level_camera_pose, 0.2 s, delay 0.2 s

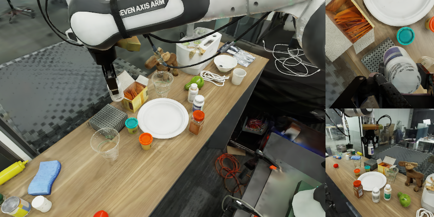R -165 428 477, 4 100 2, 32 0 -95, 46. Camera 644, 0 75 66, 100 0 0
R459607369504600502532500405046

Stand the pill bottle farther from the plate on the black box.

R445630374500600501535500406006
